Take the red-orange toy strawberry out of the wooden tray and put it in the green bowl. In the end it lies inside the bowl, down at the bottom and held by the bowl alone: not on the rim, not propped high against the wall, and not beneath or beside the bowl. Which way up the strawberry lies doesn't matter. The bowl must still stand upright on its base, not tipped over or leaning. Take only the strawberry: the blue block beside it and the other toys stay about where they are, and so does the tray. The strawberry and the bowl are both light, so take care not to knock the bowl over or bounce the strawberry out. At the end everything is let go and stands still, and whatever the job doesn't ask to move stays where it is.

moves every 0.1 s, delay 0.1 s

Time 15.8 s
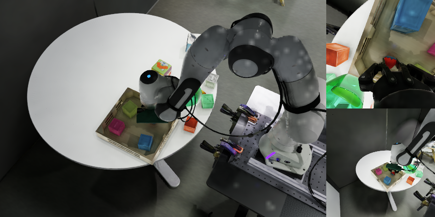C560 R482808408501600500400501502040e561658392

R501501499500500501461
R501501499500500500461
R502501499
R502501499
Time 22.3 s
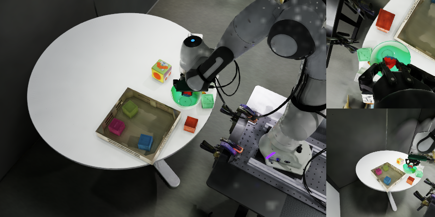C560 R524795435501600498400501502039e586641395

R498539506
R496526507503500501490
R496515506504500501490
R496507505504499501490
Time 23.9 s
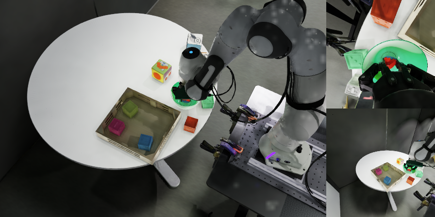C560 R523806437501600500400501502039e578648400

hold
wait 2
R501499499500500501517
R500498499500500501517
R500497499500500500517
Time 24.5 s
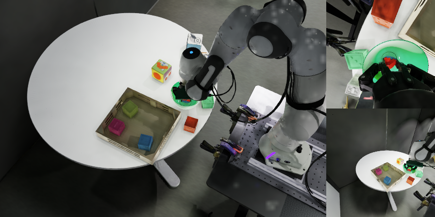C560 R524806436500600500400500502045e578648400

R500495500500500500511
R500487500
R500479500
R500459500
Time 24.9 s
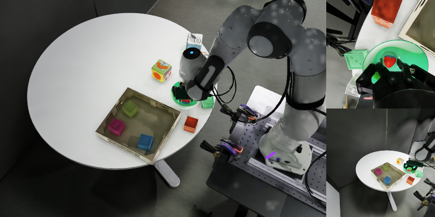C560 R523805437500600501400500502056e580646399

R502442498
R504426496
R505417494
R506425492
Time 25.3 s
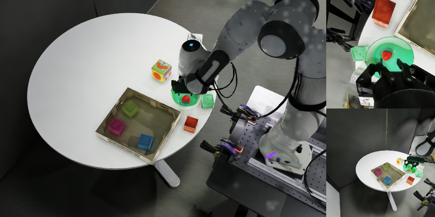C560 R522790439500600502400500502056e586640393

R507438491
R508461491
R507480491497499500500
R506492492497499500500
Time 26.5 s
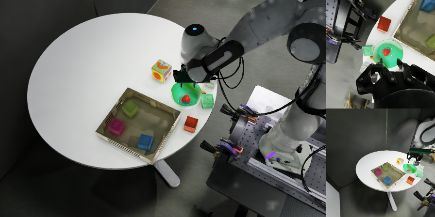C560 R524775436500600500400500502056e597634385

hold
hold
hold
hold
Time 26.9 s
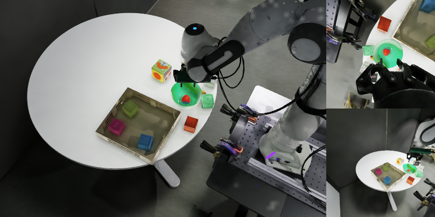C560 R524774436500600500400500502056e597633384

hold
hold
hold
hold
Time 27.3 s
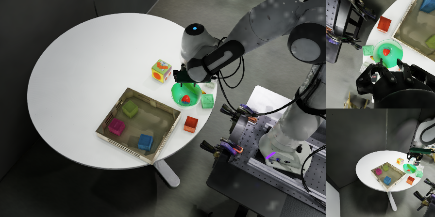C560 R524774436500600500400500502056e597633384

hold
hold
hold
hold
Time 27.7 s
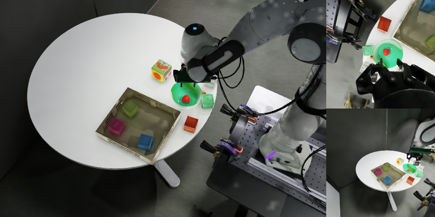C560 R524774436500600500400500502056e597633384

done
